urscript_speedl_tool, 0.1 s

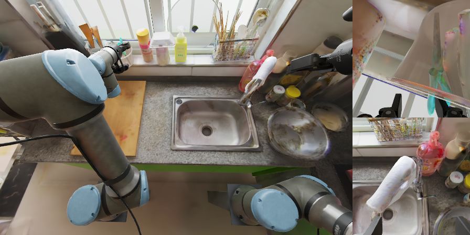R 374 332 318, 0 85 52, 100 1 -2, 88. L -300 548 720, 11 42 90, -94 34 -5, 45. Camera 941, -1 90 44, 100 2 0

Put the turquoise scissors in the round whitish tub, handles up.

speedl(in_tool([0.000, 0.000, 0.000, 0.00, 0.00, 0.00]), a=5) # right
rq_move(0) # right
speedl(in_tool([-0.003, 0.003, -0.061, 0.00, 0.00, 0.00]), a=5) # left
rq_move(125) # left
